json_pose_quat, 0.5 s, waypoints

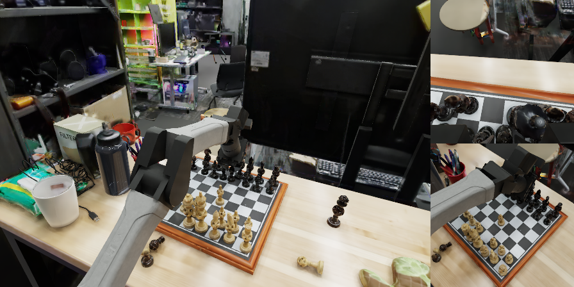R 615 -38 66, 65 6 -76, 8 -100 -1, 26. Camera -73 -256 566, 81 33 -49, 39 -92 3
{"arm": {"position": [0.615, -0.038, 0.066], "rotation": [0.020, -0.936, -0.037, -0.349], "gripper": 0.026}}

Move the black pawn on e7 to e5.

{"arm": {"position": [0.614, -0.040, 0.065], "rotation": [0.017, -0.937, -0.036, -0.348], "gripper": 0.021}}
